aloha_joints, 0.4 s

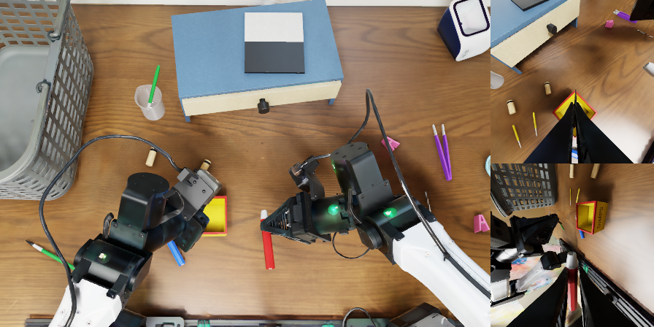R joints 27 72 38 -22 -53 43, 181 -2 158, -6 86 -51, 1 -51 -86, 14. L joints -21 50 28 -24 17 16, 229 112 139, 52 -50 -69, -69 -72 0, 4. Camera 33 39 898, 33 0 -94, 0 -100 0
[-0.367, 0.878, 0.493, -0.422, 0.295, 0.279, 0.04, 0.464, 1.262, 0.671, -0.382, -0.922, 0.756, 0.15]

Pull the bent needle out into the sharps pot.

[-0.372, 0.877, 0.465, -0.424, 0.289, 0.292, 0.00, 0.464, 1.266, 0.671, -0.382, -0.922, 0.756, 0.00]
